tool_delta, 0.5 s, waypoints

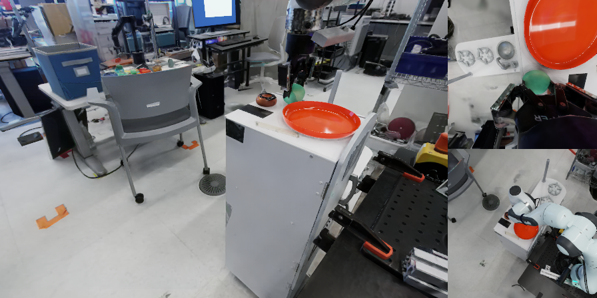R 205 236 632, 3 100 0, -76 2 -65, 58. Camera 263, 0 57 82, 100 0 0

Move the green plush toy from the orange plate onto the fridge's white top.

R495502501498497498459
